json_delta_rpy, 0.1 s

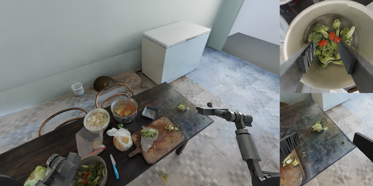R 711 -500 265, 73 1 -68, 1 -100 -1, 96. L 281 394 137, 3 -2 -100, 99 -15 3, 39. Base. Camera 61 -1 1091, 71 0 -71, 0 -100 0

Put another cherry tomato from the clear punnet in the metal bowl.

{"left": {"position": {"x": 7.4, "y": 23.5, "z": 2.4}, "rotation": {"roll": -0.4, "pitch": -1.2, "yaw": -0.3}}}
